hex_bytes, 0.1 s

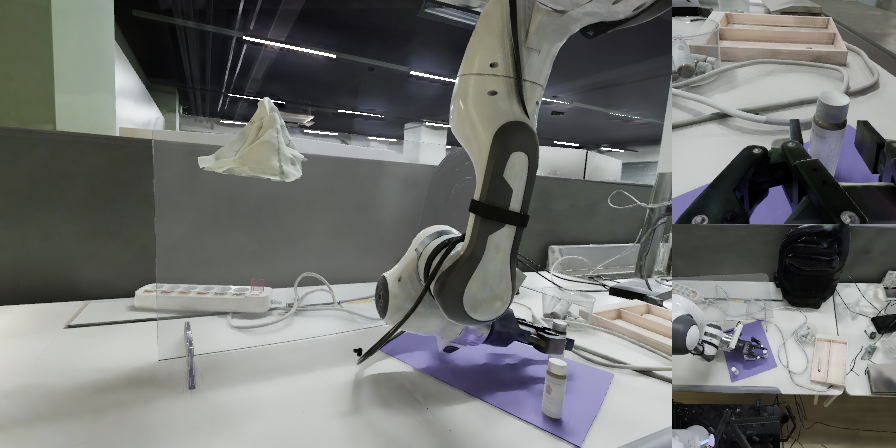R 409 245 576, 96 23 18, 20 -4 -98, 45. Camera 297, 1 10 99, 100 -5 0

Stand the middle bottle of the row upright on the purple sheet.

8137FF7F27F87FC7E57A9
